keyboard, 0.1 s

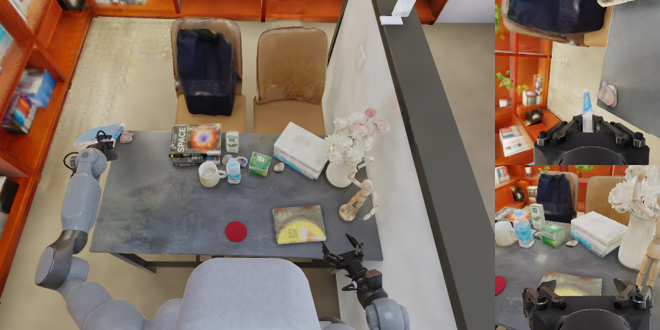R 291 1061 255, -22 55 80, 96 0 27, 89. L -572 1117 690, -13 64 76, 12 77 -63, 15. Camera 1296, 0 89 45, 100 0 0

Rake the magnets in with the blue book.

L> a1 w5 k1 x15
